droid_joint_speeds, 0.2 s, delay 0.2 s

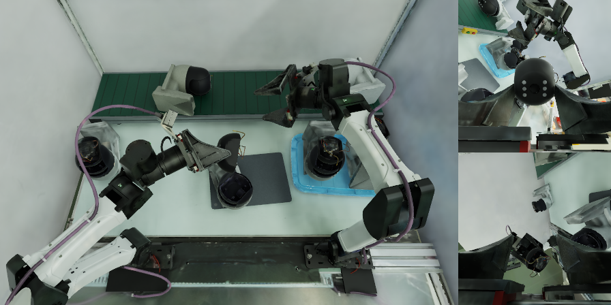R joints 13 87 84 -28 -47 70, 344 -71 331, 40 84 -36, -21 -30 -93, 86. L joints -37 47 41 7 23 -57, 191 46 332, 50 -87 2, -48 -26 84, 73. Camera -175 8 951, 51 2 -86, 1 -100 -2

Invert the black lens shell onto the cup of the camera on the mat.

[-0.12, 0.32, 0.20, -0.21, 0.07, 0.12, 0.00, -0.07, 0.28, 0.39, -0.64, -0.07, 0.38, 0.63]
